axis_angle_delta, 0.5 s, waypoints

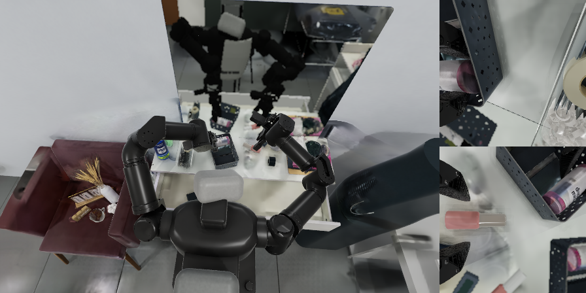R 539 -190 59, 12 32 -94, 94 -35 0, 64. L 537 41 42, 48 -15 -86, 85 30 42, 45. Camera -194 -28 1129, 55 3 -84, 7 -100 1

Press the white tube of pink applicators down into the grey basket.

right position: 0.0 0.0 0.0; gripper: 6.3
left position: 0.0 0.1 -0.6; rotation: 0.07 0.60 0.80 0.1; gripper: 3.4
